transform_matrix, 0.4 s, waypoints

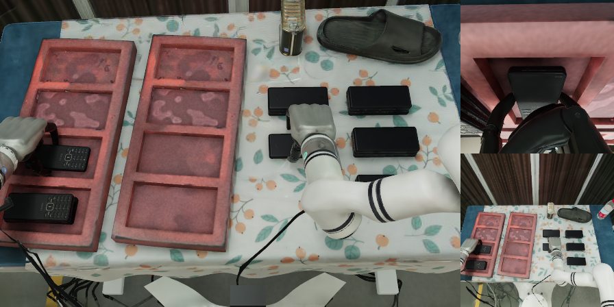R 439 -83 19, 0 56 -83, 100 1 1, 65, tips -37 86 125, -51 139 138, -41 82 79, -53 83 61, -69 81 50. L 408 409 27, -4 -50 -87, 100 -7 0, 54, tips 35 86 122, 58 130 138, 53 77 89, 60 78 64, 75 77 52. Camera 1 -3 890, 43 5 -90, 2 -100 -4
right matrix: -0.014 1.000 0.001 0.439 0.830 0.011 0.558 -0.083 0.557 0.009 -0.830 0.019; gripper: 0.065; thumb: -0.037 0.086 0.125; index: -0.051 0.139 0.138; middle: -0.041 0.082 0.079; ring: -0.053 0.083 0.061; little: -0.069 0.081 0.050
left matrix: 0.063 0.997 -0.040 0.408 0.863 -0.075 -0.499 0.409 -0.501 -0.003 -0.866 0.027; gripper: 0.054; thumb: 0.035 0.086 0.122; index: 0.058 0.130 0.138; middle: 0.053 0.077 0.089; ring: 0.060 0.078 0.064; little: 0.075 0.077 0.052

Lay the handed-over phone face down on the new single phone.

right matrix: -0.005 1.000 -0.007 0.439 0.606 0.008 0.795 -0.083 0.795 0.000 -0.606 0.049; gripper: 0.075
left matrix: 0.069 0.997 -0.038 0.408 0.864 -0.078 -0.497 0.407 -0.499 0.001 -0.867 0.031; gripper: 0.040
